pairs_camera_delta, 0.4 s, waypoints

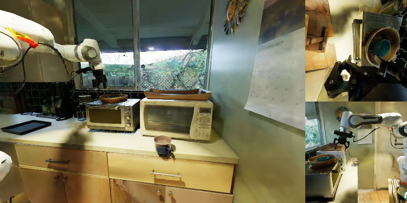R -387 -84 883, 2 90 44, 14 -44 89, 88. Camera 689, 0 -98 -19

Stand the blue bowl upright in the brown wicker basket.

position x=+1 y=+4 z=-12 rotation rx=+0.9 ry=+0.7 rz=-1.2 grip=+1
